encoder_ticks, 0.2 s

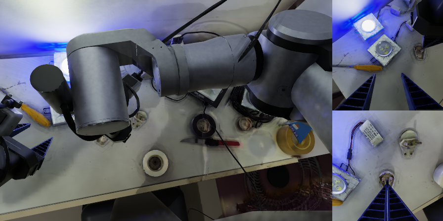R joints -67 -19 76 -98 -59 84 47, 230 36 43, 0 0 -100, -70 -71 0, 4. L joints 19 63 -23 -143 26 45 77, 237 174 94, 48 -41 -78, -65 -76 0, 54. Camera 135 6 623, 20 -20 -96, -17 -97 17
1291,1829,2916,934,1381,3005,2580,4,2268,2768,1781,419,2339,2557,2920,54

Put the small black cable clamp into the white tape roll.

1273,1818,2895,902,1362,3032,2596,0,2268,2768,1781,419,2339,2557,2920,54
